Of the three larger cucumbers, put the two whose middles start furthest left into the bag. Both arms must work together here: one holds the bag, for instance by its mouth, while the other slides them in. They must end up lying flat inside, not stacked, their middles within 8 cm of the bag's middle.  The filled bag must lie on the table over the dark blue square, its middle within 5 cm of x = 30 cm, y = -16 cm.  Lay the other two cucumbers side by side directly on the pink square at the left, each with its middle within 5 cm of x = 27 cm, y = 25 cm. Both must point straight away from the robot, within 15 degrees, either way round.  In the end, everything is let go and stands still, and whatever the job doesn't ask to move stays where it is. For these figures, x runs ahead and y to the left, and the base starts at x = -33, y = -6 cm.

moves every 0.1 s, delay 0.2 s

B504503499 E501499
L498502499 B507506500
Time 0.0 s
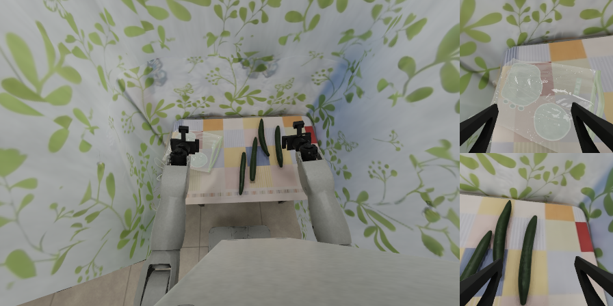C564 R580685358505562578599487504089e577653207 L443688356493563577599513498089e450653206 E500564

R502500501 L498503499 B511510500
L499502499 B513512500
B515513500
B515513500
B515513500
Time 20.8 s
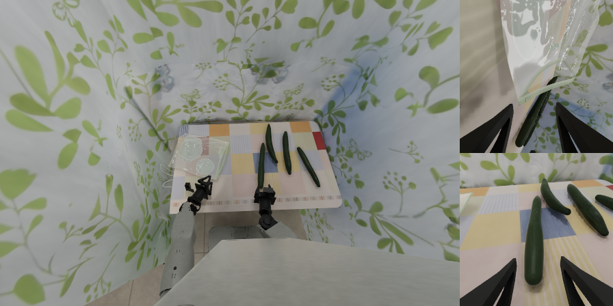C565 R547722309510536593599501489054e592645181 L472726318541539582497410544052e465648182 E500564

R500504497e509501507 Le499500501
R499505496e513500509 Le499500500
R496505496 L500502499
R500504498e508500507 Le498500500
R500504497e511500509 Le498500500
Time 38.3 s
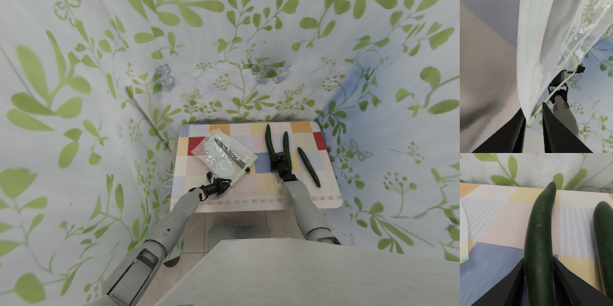C565 R567733360478538590597501523033e578651221 L502731315587527541512407534019e432647213 E500564

R513483467502492499490 L496501504
R517496462500492499490 L496500504
R514496477501496499490 L496501504
R511494478502495500490 L496501504
R509492475502493500490 L496501504
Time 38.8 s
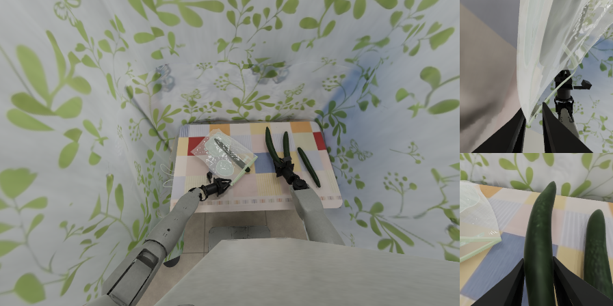C565 R570724345468538587594501535033e586650203 L502731315587527541512407534019e432647213 E500564

R508489469502491500490 L497500504
R511493479501495499490 L497500504
R512495478501496500490 L497501504
R510495472502494501490 L496500504
R509490468503491501490 L496500504
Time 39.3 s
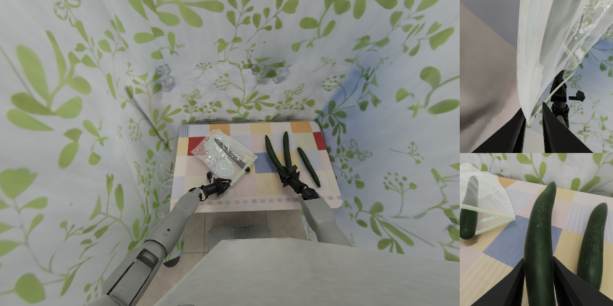C565 R573723331459540582589500545033e594647193 L502731315587527541512407534019e432647213 E500564

R509494479501495500490 L497501504
R511495479501496499490 L496501504
R507492475502494500490 L496500504
R505491467502491500490 L497500504
R506494478501494500490 L497501504
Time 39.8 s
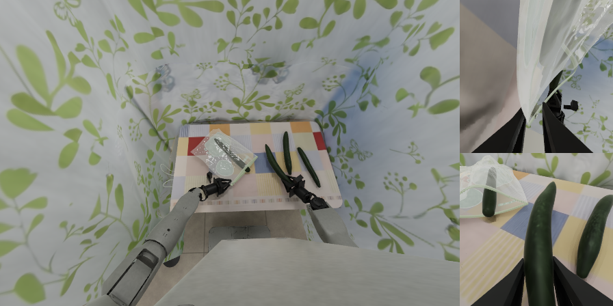C565 R576723318450540577584501555033e602643184 L502731315587527541512407534019e432647213 E500564

R504498476501493500490 L497501504
R498496471501489501490 L496500504
R496492475502489501490 L496500504
R496495474501489500490 L497501504
R493496475501489500490 L496501505
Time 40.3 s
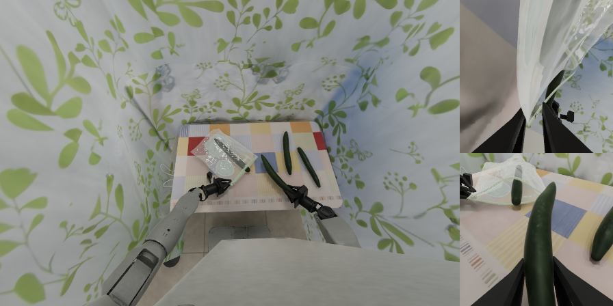C565 R576723303437540567574502568033e608638177 L502731315587527542512407534019e432647213 E500564

R491496477501489500490 L496500504
R494495487502493500490 L497500504
R496495491502494500490 L497500504
R495495491501494500490 L496501504
R496495492501495500490 L496501504
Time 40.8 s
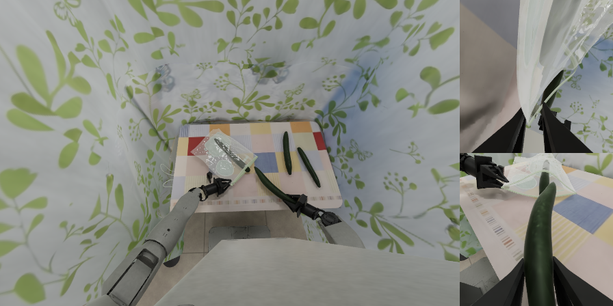C565 R573723291428541556562502579033e614635174 L502731315587527542512407534019e432647213 E500564

R497495493502496501490 L496501504
R497495494502496501490 L496501504
R497496495501497501490 L496500505
R498496496501497500490 L497500504
R497496496502497501490 L496501504
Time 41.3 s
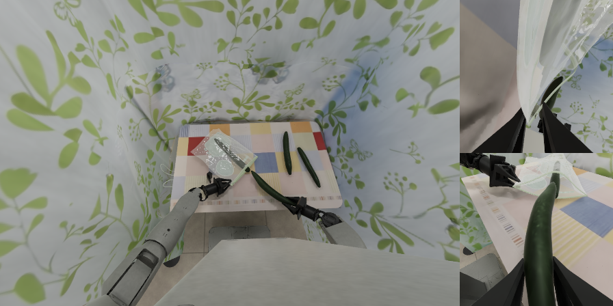C565 R571723287424541550556501583033e617634174 L502731315587527542512407534019e432647213 E500564

R497495496502497501490 L496501504
R499495499 L497500505
R500496501 L497500504
R500495502 L497500504
R500495503 L496501504
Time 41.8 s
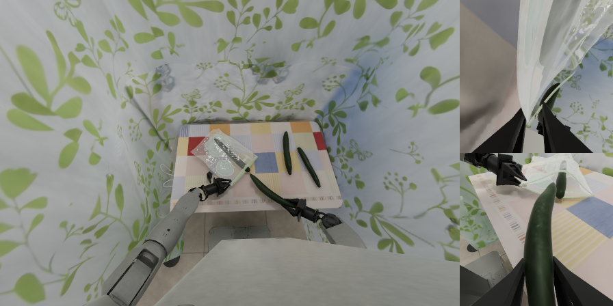C565 R570723284422541548553501585033e617633174 L502731315587527542512407534019e432647213 E500564

R500495503 L496501504
R500495503 L496500505
R500496502 L497501504
R500498502 L497501504
L496500504
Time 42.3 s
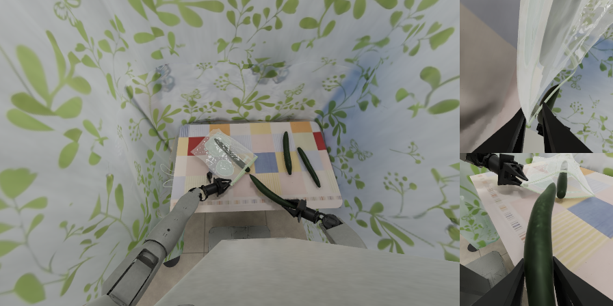C565 R570722284422541547552501585033e618633173 L502731315587527542512407534019e432647213 E500564

L496501504
L497501504
R491501507 L496500505
R483502513 L496501504
R474503521499501499490 L497501504
R470503526500503499490 L497500504
R468502526 L496500504
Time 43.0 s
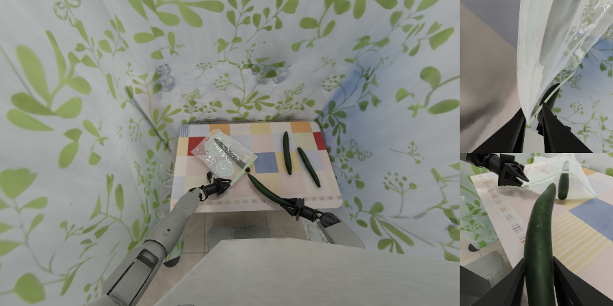C565 R567723286422542547552502586033e617634175 L502731315587527542512407534019e432647213 E500564

R467502525500502501490 L496501505
R469504526 L497501504
R471503526500502499490 L497500504
R470503527 L496500504
R469503527501502500490 L496501504
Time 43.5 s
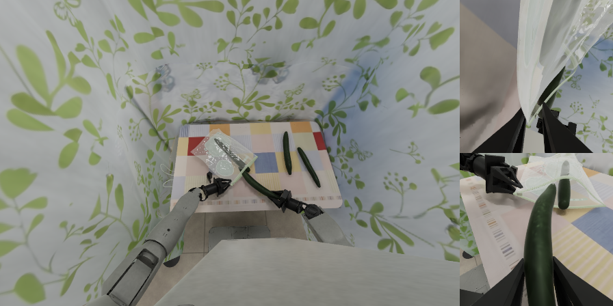C565 R553725297424543549555502584033e608640182 L502731315587527542512407534019e432647213 E500564

R471504525 L497500505
R471504527502501502490 L497500504
R470505527502501503490 L497500504
R474504526502501502490 L496501504
R472503526503500502490 L496501504
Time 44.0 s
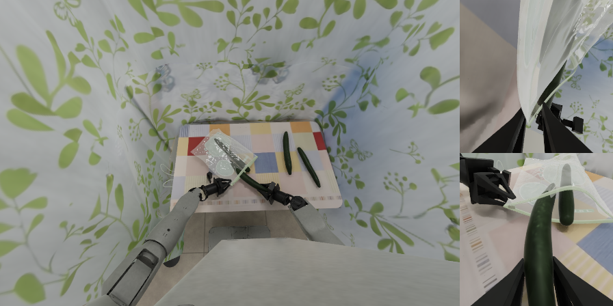C565 R539728307424542550556501583033e599646191 L502731315587527542512407534019e432647213 E500564

R471505527503500502490 L496501504
R474505525 L496501504
R471502526502500503490 L497500505
R469503528503499503490 L496500504
R474504525502500502490 L496501504
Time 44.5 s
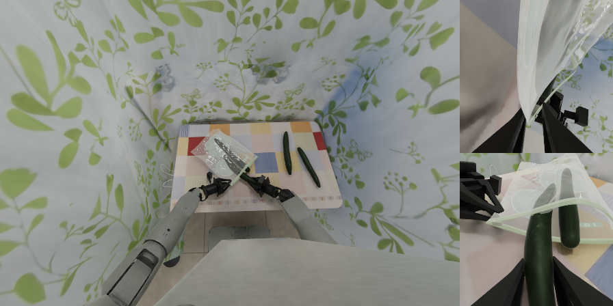C565 R529731317424539552557501582033e590649201 L502731315587527542512407534019e432647213 E500564

R473503525502500501490 L496501504
R473505524502500502490 L497500505
R472506525 L497500504
R471506526501500501490 L497501504
R476505518 L496501504
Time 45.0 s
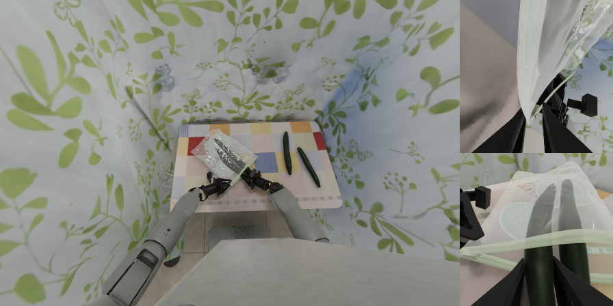C565 R516733330422532554557500582033e580651215 L502731315587526542512407534019e432647213 E500564

R482505511 L497500504
R488505503499499499514 L498500503
R489502501499499500513 L498501502
R490502500499499500512 L499501502
R489502498 L499500502
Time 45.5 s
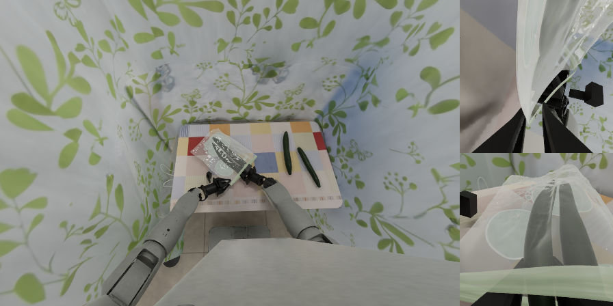C565 R512734337422530556558499581037e574651223 L501730316587526542512407534019e432647213 E500564

R489501497 L500501502
R488501497 L500501502
R489502497 L500501502
R496499491 L500501502
R503496485 L500500502
R514491478 L500501502
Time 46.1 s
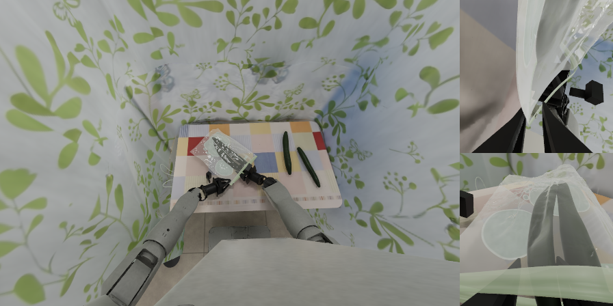C565 R512734337423530556558499581044e575651223 L501731316587526543512407534019e432646213 E500564

R522488472 L500501502
R524491473 L500501502
R532486475499502498500 L499501502
R541480477498504498500 L500501502
R546486486496509498500 L500501502
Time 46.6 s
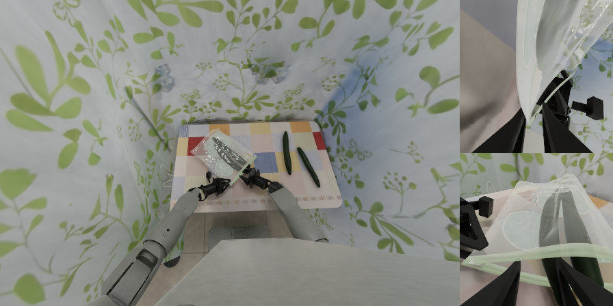C565 R517728328421529555557499582044e581651212 L501731316587526542512407534019e432646213 E500564

R547499495494514496500 L500500503
R533504498495512497500 L500500502
R528501499496511498500 L500501502
R532500501495513498500 L500501502
R533499504496513498500 L500500502
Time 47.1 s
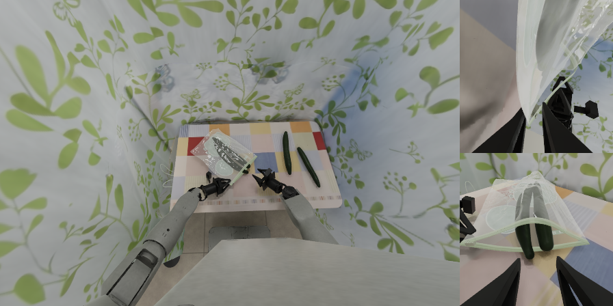C565 R536722326433535566570501571044e589649198 L501731316587526542512407534019e432646213 E500564

R532501502496512498500 L500501502
R534503502495514498500 L500501502
R528503500495512498500 L500501502
R530503501496512498500 L500500502
R534503503495514498500 L500501502
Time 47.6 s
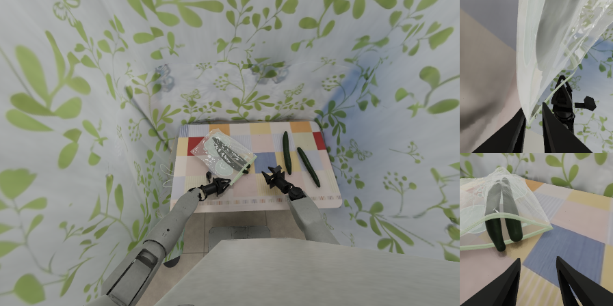C565 R552720330451541577585503553044e588648192 L501731316587526542512407534019e432646213 E500564

R531503503496513498500 L500501503
R529504502496512498506 L500500502
R533505503495514498506 L500500502
R529504502496512499500 L499501503
R529504502496512499500 L500501502
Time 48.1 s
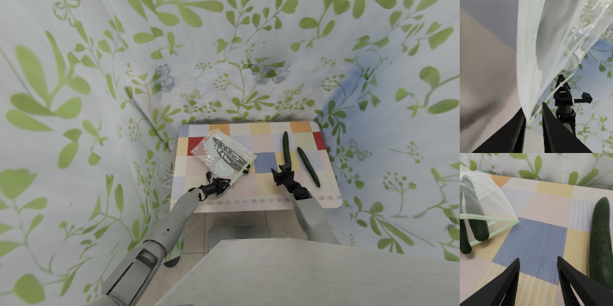C565 R567721333470547583595502533048e585648190 L501731316587526542512407534019e432646213 E500564

R529506502495512498500 L500500502
R527505502496511498500 L500501502
R516503501497507499500 L500500503
R515503501497506499506 L500500503
R515503501498506499506 L500501502
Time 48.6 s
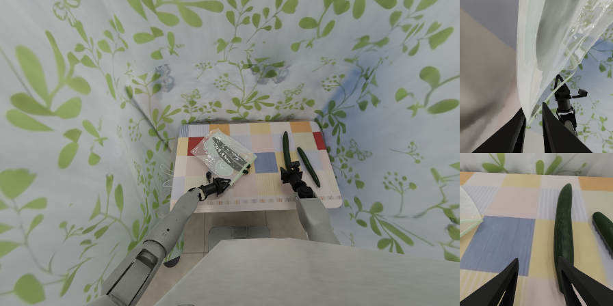C565 R581722335488552584599501513049e581649190 L501731316587527542512407534019e432646213 E500564

R515502502498506499500 L500501502
R512503501498504500500 L500501502
R510503501498503500500 L499501502
R510503500498503499500 L499501502
R510503500498504499500 L500500503
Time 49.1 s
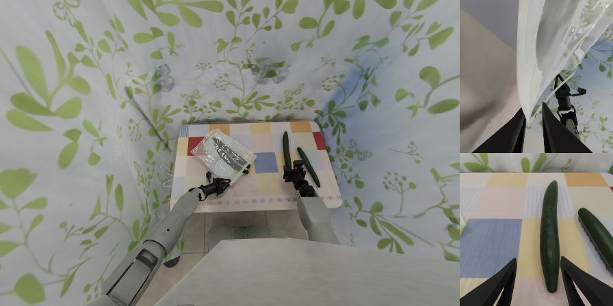C565 R586722336495554584600501505054e579649191 L501731316587527542512407534019e432646213 E500564

R509503500498504499500 L500500503
R508503500499503499500 L500501502
R506503499 L500501502
R505503498 L500500503
R504503498 L499501503
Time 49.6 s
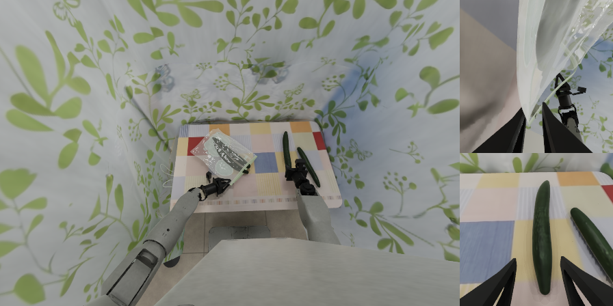C565 R589722337499555584600500501054e578649192 L501731316587527542512407534019e432646213 E500564

R504503498 L500500503
R504503498 L500500502
R504503498 L499501502
R503503498 L500501502
R502502499 L500500503
L500500502
L500501502
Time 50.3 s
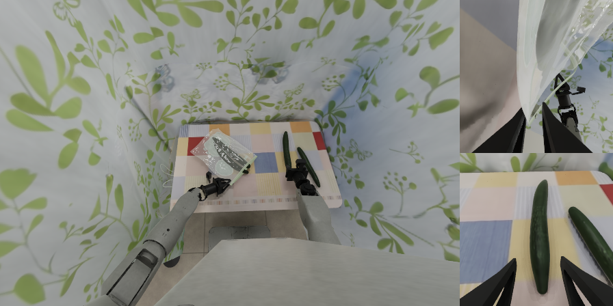C565 R590722337500555584600500500054e578649193 L501731316587527542512407534019e432646213 E500564

L500501503
R502511509 L500501503
R503522518 L499501502
R502526525 L499500503
R500522527 L500500503e492497506
R499521523 L500500503e491497507
R498521520 L498501503
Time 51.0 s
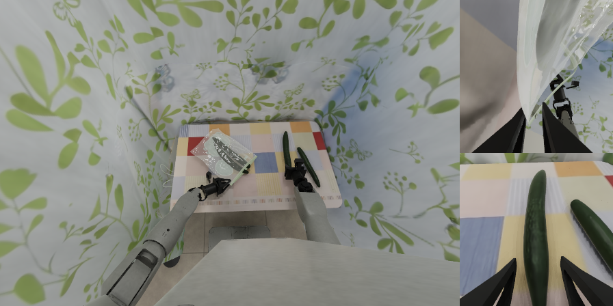C565 R592732342501556583600500498054e578651201 L501731316586526543511407534019e432646213 E500564

R499515514 L497500504
R498510510 L498500503
R498503507500499500460 L498500503
R498502503500499500460 L498500503e494498505
R498501500500499500460 L498500503e494498505
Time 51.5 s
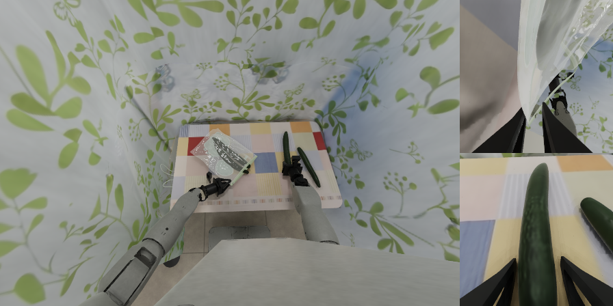C565 R592739350501555583600500498047e578651213 L501731316587526543512407534019e430646214 E500564

R497501499500499500464 L498500504
R497501499500499500464 L498500503
R497501500500499500464 L498500503
R498486500 L503500503
R498471500 L508500503
R498460501501494500490 L518500503500500501490
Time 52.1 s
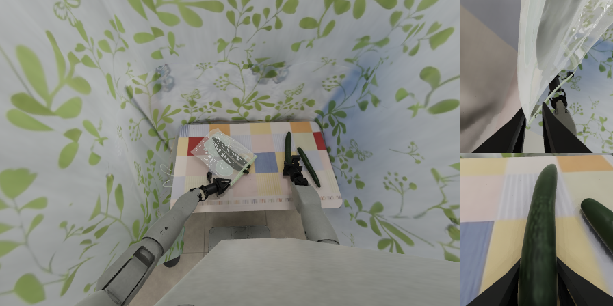C565 R592739350502556583600500498038e578651213 L501731316587526543512407534019e429645215 E500564

R501458500502491500490 L526501503499499502490
R506465500502491499490 L528501503
R509464499502489498490 L535501501e515504505
R506459501502485499490 L539502499499501502490e517505506
R505466502503488499490 L531501500
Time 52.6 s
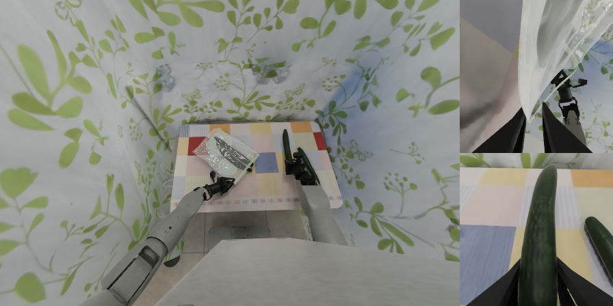C565 R589726347490558581599502511038e584650205 L508731317585528544512407534019e432646215 E500564

R508477503503490499490 L534501500
R504484501502487499490 L539502498498501501490
R500487501502488500490 L532502499
R506483503503488499490 L535501498498501501490
R507481504503486500490 L538502497498502502490
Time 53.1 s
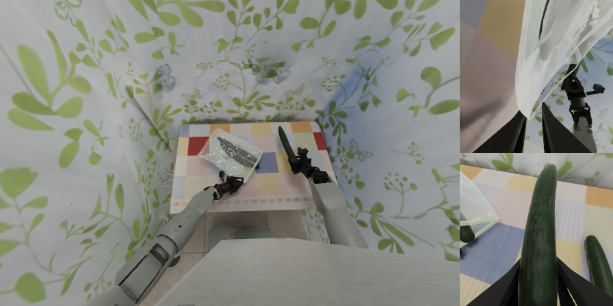C565 R589716346470558576594502535038e597648202 L522731318585529545514407535018e439648217 E500564

R505483505502489500490 L530502497498502502490
R507482507503490499490 L535502496498502502490
R503481505503486500490 L538502496498502501490
R499484503502488501490 L531503496
R508484506503491499490 L535503496497502501490
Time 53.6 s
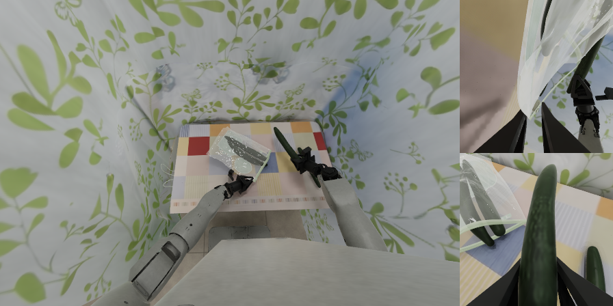C565 R589711344454558568584501555038e609645205 L535730320584531545515408535017e447650218 E500564

R507482506503489500490 L538503496497501502490
R503484505502490500490 L531502497498501502490e524502501
R505486508503495500490 L532501495498502501490
R503489507503498501490 L530501495497502500490
R500491505502498501490 L527501497
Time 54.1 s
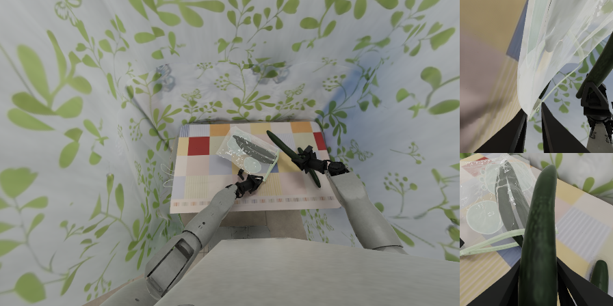C565 R590708343442558557571502571038e618641209 L549731320583533544517409537017e457651220 E500564

R499492505 L520501497
R500492506 L518502497
R501492506 L516502497
R501492506 L515502498
R501492506 L514501497
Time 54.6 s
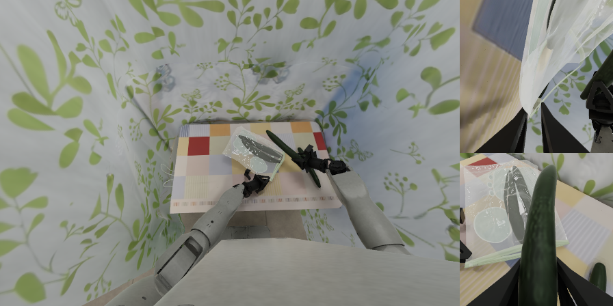C565 R589707343441558556569502572038e619641210 L558731320583534544517409538016e464651222 E500564

R501493505 L512501497499501501490
R501495504 L510501498
R501498502 L510501497
L511501498
L510501498
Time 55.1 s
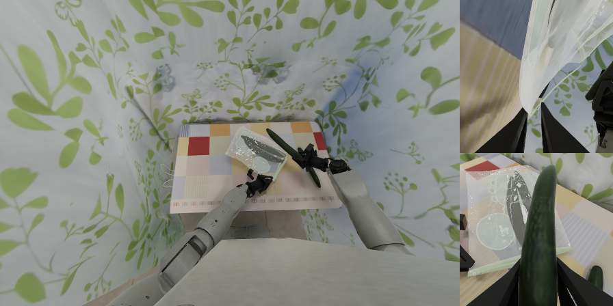C565 R589705344440556557569501572038e619641210 L562731320583534544518409538016e467651222 E500564

L508501498
L505501498
L503501498
L503501498
L503501499
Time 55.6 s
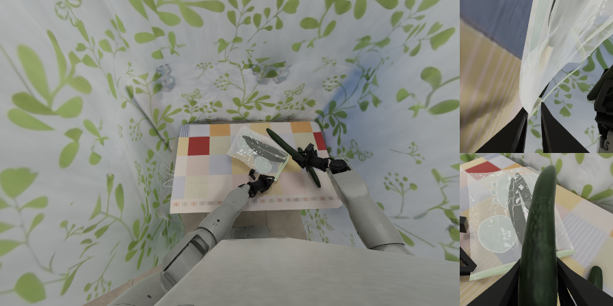C565 R589705345440556557569501572038e619641211 L565731320583534544518409538016e469651223 E500564

L503501498
L503501498
L503501498
L502501498
L503501498
L506501493
L508501489
R497500500501496500490 L511501485
R494500500501492499490 L512501482
R491500501502487498490 L509501485498502500538
R490498504503484498490 L506502489498502500538
R490498504503483498490 L491495491499500498530
R491498505504484498490 L476486498501497495510
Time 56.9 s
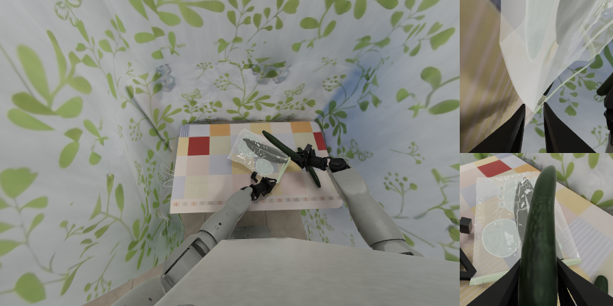C565 R586706344433555550559499581038e621640214 L567734314583539541523411539032e468651220 E500564

R496498505503490498490 L476489499501497496500
R496499504502491498490 L475481503504498497500
R493501501502488498490 L476468507508500498500
R492501501501488498490 L476465507509500498500
R493499504502490499490 L479461510510500498508
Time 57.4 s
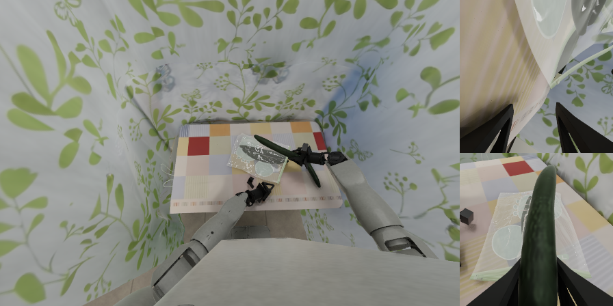C565 R582705344424554536539494592038e623638223 L560733306583541538526412539052e460651213 E500564

R493499504502490499490 L486454511511501499508
R494500503502490498490 L489449513513502499505
R496499503502493499490 L494458515510501497500
R495499502501492499490 L495464512508501497500e489498496
R494501501501491499490 L495466511508501497500e490498495
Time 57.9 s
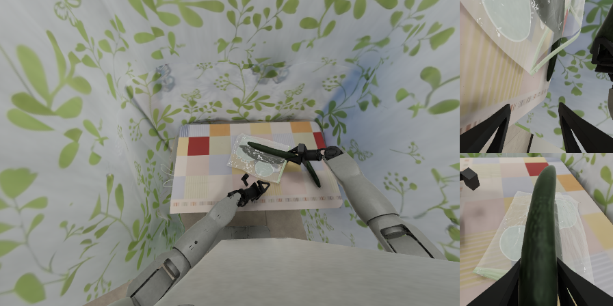C565 R578705344419554523521491597038e623637230 L551721305582542539534409525058e447650207 E500564

R493500503502490499490 L496465509507500496500
R494499503502493499490 L497468510506500495500
R493500504502491498490 L499476510504499495500
R490501502502488499490 L501482511502499495500
R491500502501489499490 L503484511502499494500
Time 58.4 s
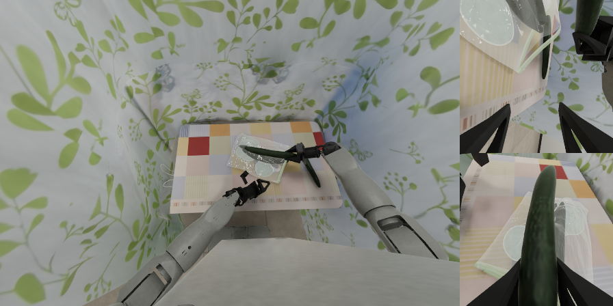C565 R576705344417555511505487599038e622636237 L548711305582541539539409514059e441649204 E500564

R489499504501491499490 L504483511502498494500
R490499504502491499490 L503482511502498494500
R490500503502490499490 L504482511502499494500
R492500502501494500490 L502488509501499496500
R492500503500496500490 L501493506
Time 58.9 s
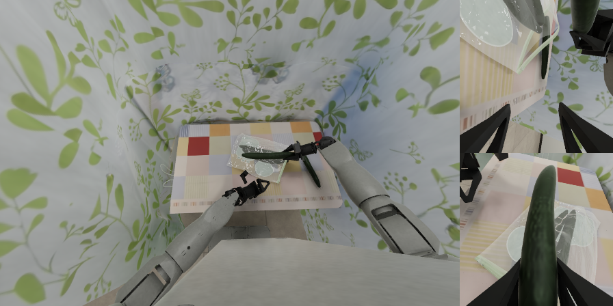C565 R573705344418556496485485598038e620635245 L548710305583540540538408513059e441649204 E500564

R493501501500495500490 L501495504
R494501501500497500490 L500497503
R495500502 L501498501
R496501501
R497501500
